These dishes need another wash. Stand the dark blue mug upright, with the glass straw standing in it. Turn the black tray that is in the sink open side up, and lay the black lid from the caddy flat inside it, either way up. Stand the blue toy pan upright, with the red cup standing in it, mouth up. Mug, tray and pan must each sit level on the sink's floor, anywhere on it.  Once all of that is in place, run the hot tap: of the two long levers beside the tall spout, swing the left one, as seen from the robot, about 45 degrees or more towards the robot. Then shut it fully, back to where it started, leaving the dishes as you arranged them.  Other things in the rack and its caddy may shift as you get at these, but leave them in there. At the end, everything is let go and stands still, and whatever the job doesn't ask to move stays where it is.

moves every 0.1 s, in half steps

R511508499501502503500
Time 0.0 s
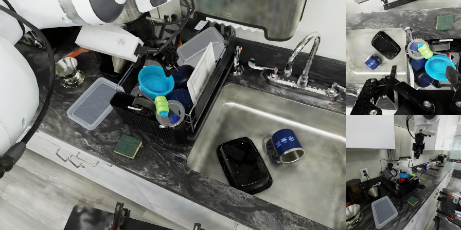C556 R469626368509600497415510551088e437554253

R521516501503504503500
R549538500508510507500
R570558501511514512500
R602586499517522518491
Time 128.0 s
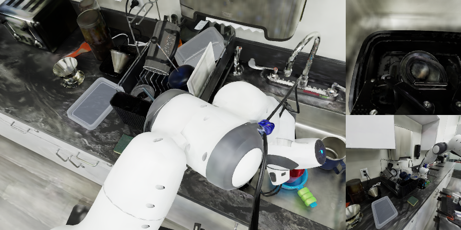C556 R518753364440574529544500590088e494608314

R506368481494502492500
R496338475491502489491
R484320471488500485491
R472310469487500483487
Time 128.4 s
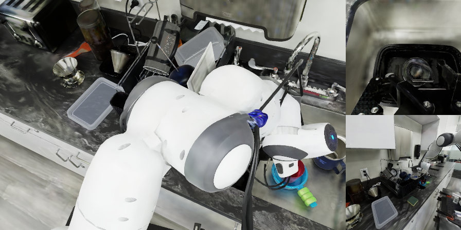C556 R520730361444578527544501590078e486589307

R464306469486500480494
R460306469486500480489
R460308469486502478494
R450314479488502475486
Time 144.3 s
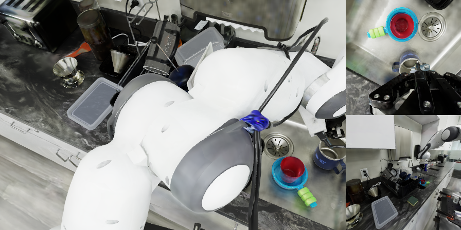C556 R581701358503600501487499599008e487584301

R534578505497500509492
R527574507498500506492
R514570507499500497492
R508564507499498489492
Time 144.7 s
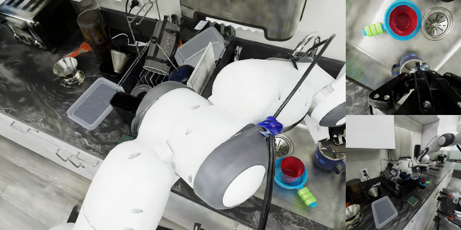C556 R585713358502600500487500599008e493592304

R498556506502498482492
R489548501501500477492
R477536494501500477492
R472526490499502478492
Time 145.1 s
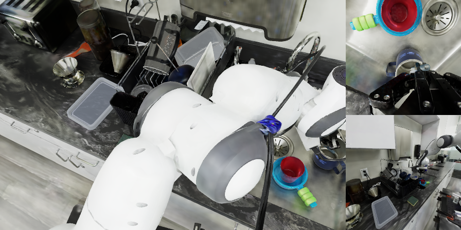C556 R586721361512599504485498599008e493594306

R474512485497502484492
R479502482495504490492
R484496480496504494516
R486494480495504496516
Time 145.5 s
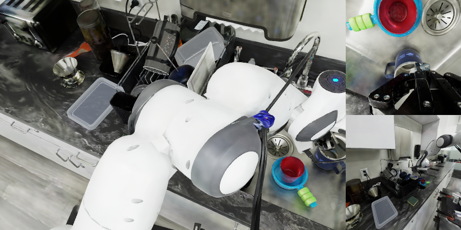C556 R585723361517599504485498599013e491594308

R486492480495504496515
R485492482495504496506
R486490487
R488488492
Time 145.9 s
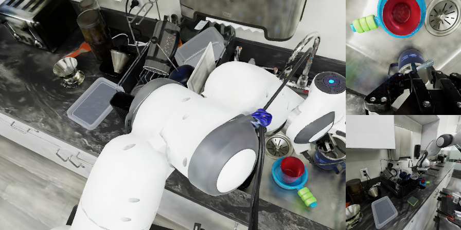C556 R584723359518598503486500599024e490593308

R491490495
R497494497
hold
hold
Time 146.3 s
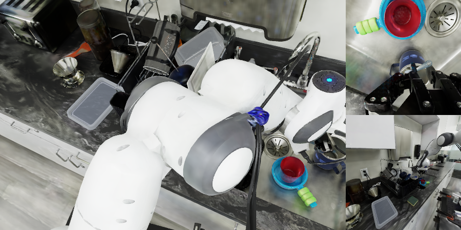C556 R583722358518598502487501599024e488591308

R504504501
R503504503
R503504503
R503504503
R503504503
R503504503
R503504503
R503504503
R503504503
R503504503
R503502503
R503502503
R503500503
R503500503
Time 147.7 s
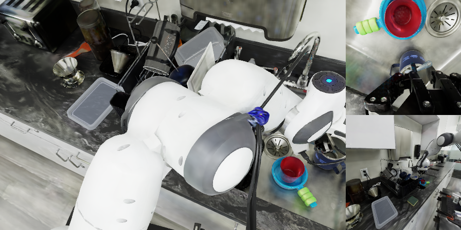C556 R583722358518598502487501599024e489591308

R503500503
hold
hold
hold
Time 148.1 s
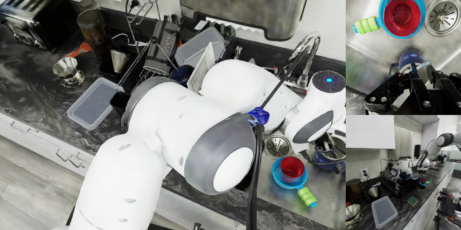C556 R583722359519598502486501599024e489591308

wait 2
R498490499
R498480499
R494462504502498501500
R487442506503494499500
R472424520507482492500
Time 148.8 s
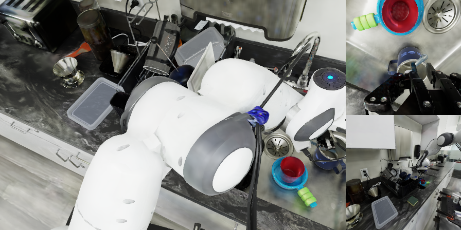C556 R585719361520598503485500599024e488590307

R455412533510472484500
R427418553515456475509
R406428565517442468509
R388444574524440468511
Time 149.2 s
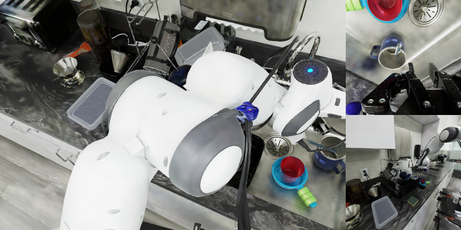C556 R579708373532593517465494594034e484584305

R383454576527444471505
R385462570530462485508
R395466565534478499500
R405468561538504519506
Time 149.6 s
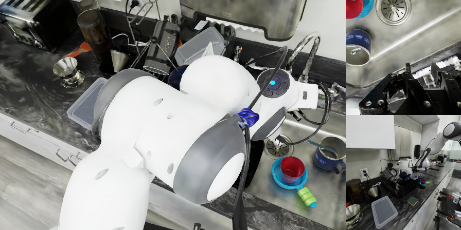C556 R563705389533586539449481584043e484580301

R412472559543522536500
R414476559544534549506
R413482563546542558500
R420490568546548564505
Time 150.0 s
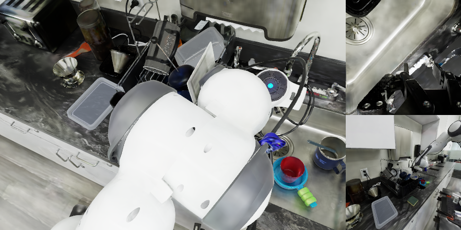C556 R550700400519581555470452582050e492581292

R424498573545550566500
R440500583546550564500
R456498591544550564500
R480498590540544556500
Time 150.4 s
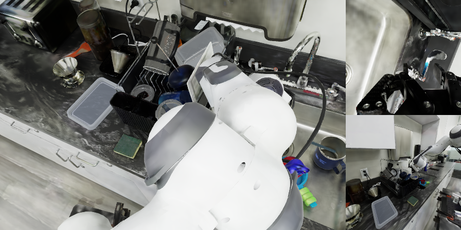C556 R540698413509572569506431572052e501589287

R498498586534538550500
R509502566525530538500
R512504551518524527500
R507506530511516518500
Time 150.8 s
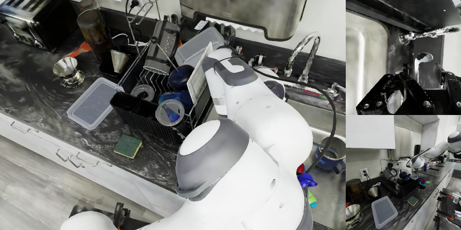C556 R540697423507564577528425560052e508599287

R501506515504510512500
R498506506502506507500
R496504499501504504500
R494506498
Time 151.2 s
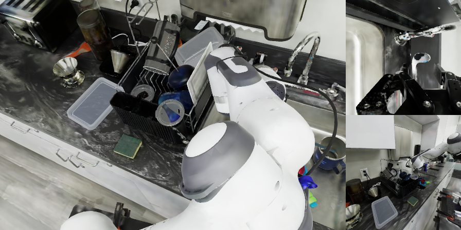C556 R541696424507562578531424558052e509602287

R493506496
R493508496
R495506496
R495504496
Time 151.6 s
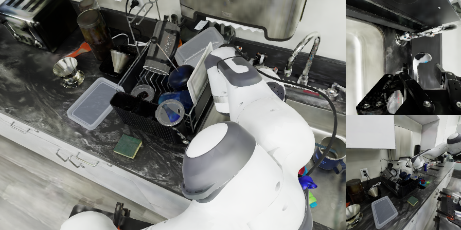C556 R541697424507562578533425557052e510602287

R495502496
R495500496
R496500499
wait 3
R501500509
R502500518
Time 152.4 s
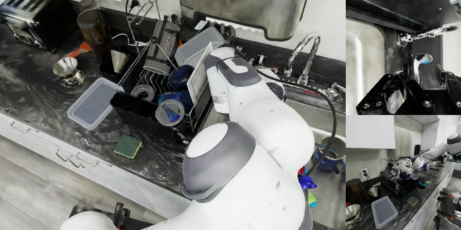C556 R540697424507563578533425557052e510602287

R505502540
R513506561
R516516569
R517526574
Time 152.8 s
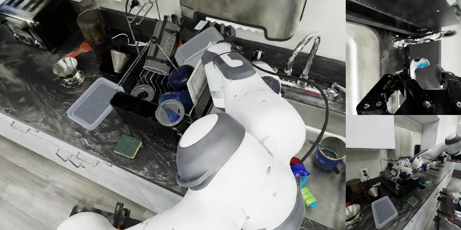C556 R540698430508563578532425558052e507603293

R515532556496492492500
R515536537496486482500
R513530505491468459488
R511522480488452437488
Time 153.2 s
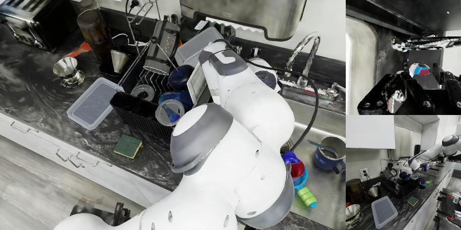C556 R541701434509564577518423562044e505605298

R514516458485442421490
R511516443481438415500
R513516426476438416500
R517518415473440419500
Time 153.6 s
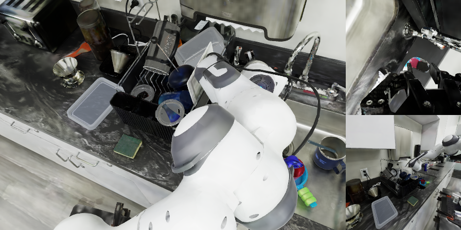C556 R543700431513563576469430564038e506604296

R524518411472446427500
R531520409473454436500
R534522419476466452500
R535524428481474464500
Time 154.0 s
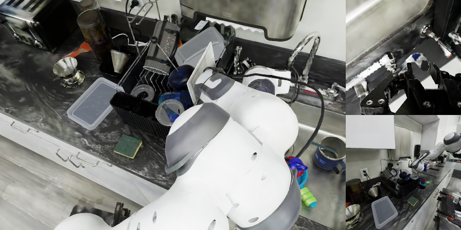C556 R545700423517565574438449559038e505599294

R530524445484484478500
R523522457488490485500
R515518469491492490500
R508514475492494493500
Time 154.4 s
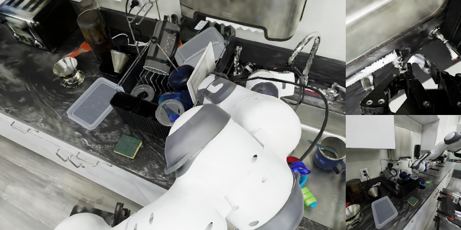C556 R547701419518567572433454559038e505598292

R507514479494494494500
R507514479494494494500
R505512480493496496500
R503510486494496498500
